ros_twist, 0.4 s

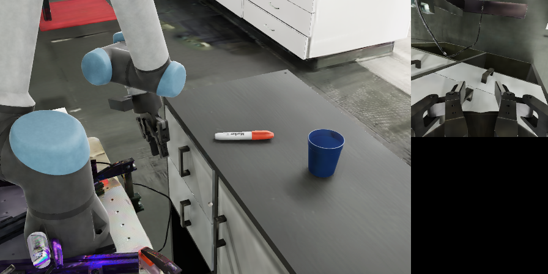R 275 278 280, 8 -36 -93, -15 92 -37, 42. Camera -57 -726 1023, 35 76 -56, 91 -42 0

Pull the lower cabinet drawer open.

twist: {linear: {x: 0.007, y: 0.006, z: -0.059}, angular: {x: -0.14, y: -0.11, z: -0.23}}
gripper: {position: 0.041}
